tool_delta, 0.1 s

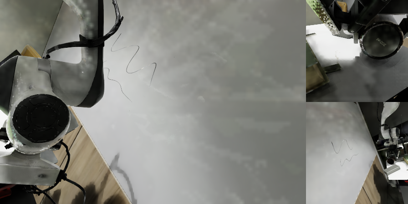R -183 424 407, -27 77 58, 91 0 42, 63. Camera 510, 16 25 96, 85 -53 0

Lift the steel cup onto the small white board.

R495504507501499499526
